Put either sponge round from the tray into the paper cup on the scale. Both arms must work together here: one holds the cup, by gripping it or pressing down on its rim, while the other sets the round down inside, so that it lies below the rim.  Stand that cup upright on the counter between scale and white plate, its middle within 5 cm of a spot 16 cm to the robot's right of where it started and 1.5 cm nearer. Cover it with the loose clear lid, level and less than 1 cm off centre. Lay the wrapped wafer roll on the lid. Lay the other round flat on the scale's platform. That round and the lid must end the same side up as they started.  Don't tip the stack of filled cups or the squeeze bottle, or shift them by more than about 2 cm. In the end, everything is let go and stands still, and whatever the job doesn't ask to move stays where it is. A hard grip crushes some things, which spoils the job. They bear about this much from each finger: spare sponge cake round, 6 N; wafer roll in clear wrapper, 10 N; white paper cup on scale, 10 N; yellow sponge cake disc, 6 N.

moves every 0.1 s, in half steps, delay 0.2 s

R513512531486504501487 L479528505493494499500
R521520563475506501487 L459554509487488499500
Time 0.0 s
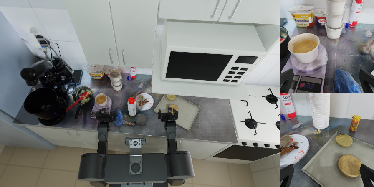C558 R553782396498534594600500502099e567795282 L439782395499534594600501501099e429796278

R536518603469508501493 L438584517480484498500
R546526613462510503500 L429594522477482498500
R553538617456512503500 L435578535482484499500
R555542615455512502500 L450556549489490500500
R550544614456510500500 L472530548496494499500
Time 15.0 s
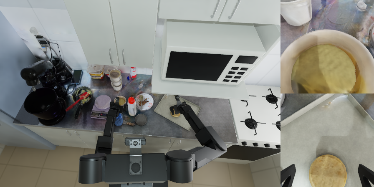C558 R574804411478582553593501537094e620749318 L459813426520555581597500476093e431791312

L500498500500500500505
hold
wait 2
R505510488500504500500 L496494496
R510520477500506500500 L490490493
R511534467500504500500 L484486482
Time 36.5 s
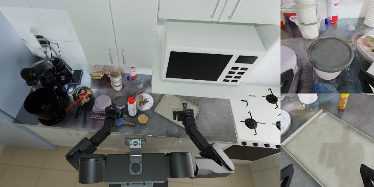C558 R578781392492564576599499511100e625753292 L454798408518532593598501480099e395774311

R504502501 L621494415483490495500e596564496
R504502501 L641498429483490492500e625568509
L635504439480484492500
L631504449480484495500
L627508459480482498500
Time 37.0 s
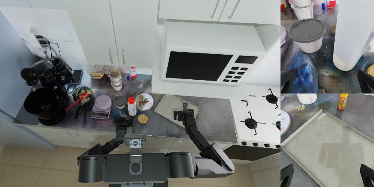C558 R579781392492564576599500510100e625753292 L475798389504547588600501495094e412785309

L622508471483482498500
L615510478483482498500e648516495
L583524495486486501500
L553538508489488498500
L508548512492492503500
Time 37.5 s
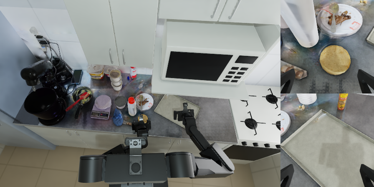C558 R579781392492564576599500510100e625753292 L506799379493561579600499510094e446792313

L492538517496496504500
L492516512
L493502507
L495496506
L495496506
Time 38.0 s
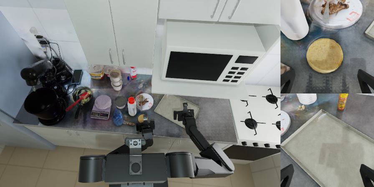C558 R579781392492564576599500510100e625753292 L510807381490565575599501513094e454792313

L493496505
L493496505
L497496503
L499496501
hold
hold
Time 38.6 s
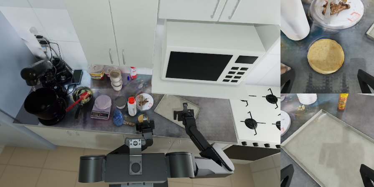C558 R579781392492564576599500510100e625753292 L509807381489565575599500514094e454791313

L498510517
L494522533
L492538541
L491536551
L493534540
L494532527e501492520
L498524514e498492520
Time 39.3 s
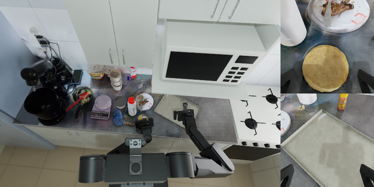C558 R579781392492564576599500510100e625753292 L508814389490564576599499514094e454791314

L498508514
L499504507
L497506503
L499504501
L499504501
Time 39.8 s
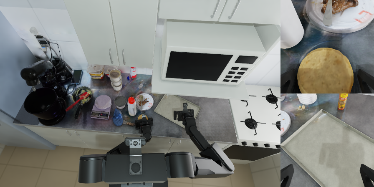C558 R579781392492564576599500510100e625753292 L508818391489565576599500515094e455790316

L499504501
hold
hold
hold
hold
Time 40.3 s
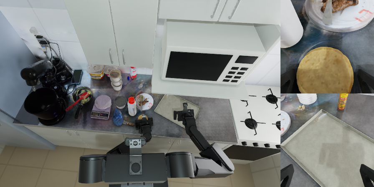C558 R579781392492564576599500510100e625753292 L508818391489565575599500514094e455790316

hold
hold
L499500501500500500480
L499500501500500500480
L499500501500500500491
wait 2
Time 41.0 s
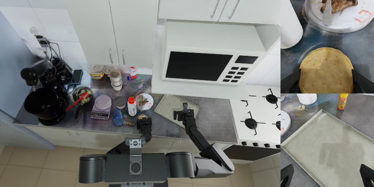C558 R579781392492564576599500510100e625753292 L508818392489565575599500514073e454790317

hold
L497480500
L496460499
L477446487
L463442472506506497500
L433458449503508497500
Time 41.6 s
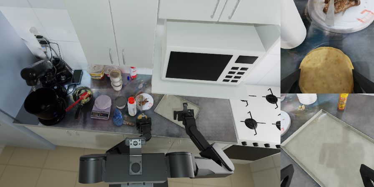C558 R579781392492564576599500510100e625753292 L506815391488567573599501515074e451789318

L409470436503510497500
L400482452501510496500
L398494463498510496500
L396488507501508496500
L388482539501506496500
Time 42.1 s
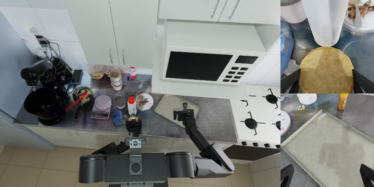C558 R579781392492564576599500510100e625753292 L485808383493566575600502508074e428788315

L381482556503504500500e406468479
L381480562506504500500e413464477
L381482567504502498500
L381484570504504501500
L382482584506502503500
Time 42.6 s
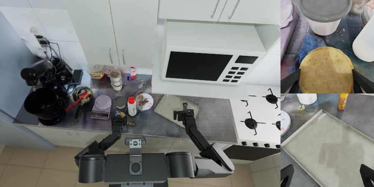C558 R579781392492564576599500510100e625753292 L459807393501567574600499500074e403780311

L379486587504500504500
L383494586500500503500
L382496584500502503500
L396504581
L411516576499498504500e500482530
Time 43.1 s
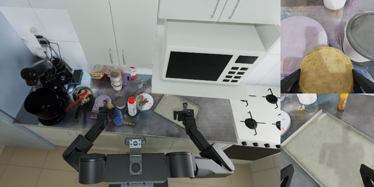C558 R579781392492564576599500510100e625753292 L434804412508565575600498491074e389769313

L454530556e517500529
L479538541
L509532519
L514524508
L511510502
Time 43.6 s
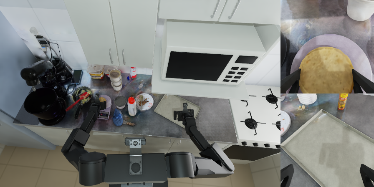C558 R579781392492564576599500510100e625753292 L418808427506565576600500492074e388764319

L511504502
L517502502
L517502502
L516502501
L513502501
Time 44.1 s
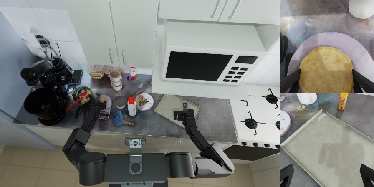C558 R579781392492564576599500510100e625753292 L418809427506565575600500493074e389764320

L506502500
L506502500
hold
hold
hold
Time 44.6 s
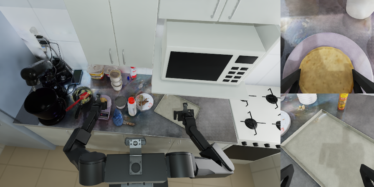C558 R579781392492564576599500510100e625753292 L420810428506565575600500492074e390765320

hold
hold
L499500499500500500520
L499498499500500500520
L498484485500500500511
L497468473
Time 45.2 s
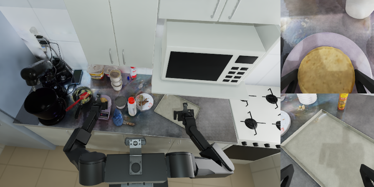C558 R579781392492564576599500510100e625753292 L420810428507565575600500492088e389765320

L501454449503506500500
L495462425500510503500
L515482416496528504460
L541486426496546504460
L553490440496554507464
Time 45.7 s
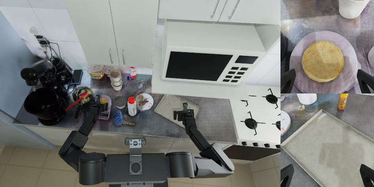C558 R579781392492564576599500510100e625753292 L422802419511565575599501485086e384763314

L557502444492560509485
L560504449492562509500
L551492462496558510500
L543488468496556510500e497474530
L544498464495558512500e504480537
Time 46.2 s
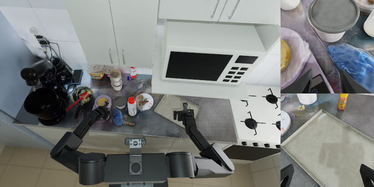C558 R579781392492564576599500510100e625753292 L440802403544571555575504435042e377755313

L547500467493556510500
L559498468493558510500
L564496469495558509500
L562498468495560509500
L559506468495558509500
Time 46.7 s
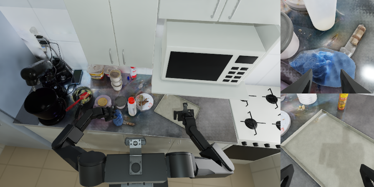C558 R579781392492564576599500510100e625753292 L455801391560577520528504404042e380750324

L560506473495554509500
L553520478496540507500
L548530487499526504500
L528534487496512502500
L517530494
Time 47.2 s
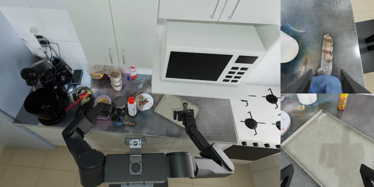C558 R579781392492564576599500510100e625753292 L471804382557582489480501402042e391749339

L503520497
L498510496
L497508494
L498508493
L498508493
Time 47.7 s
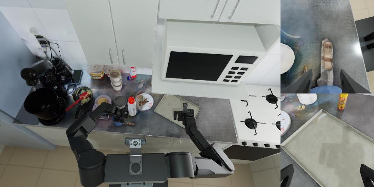C558 R579781392492564576599500510100e625753292 L474807382556582487476501403042e396751341

L498508493
L498508493
L497504497
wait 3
L510514498500502500500
L522528496
L536538490499506499500
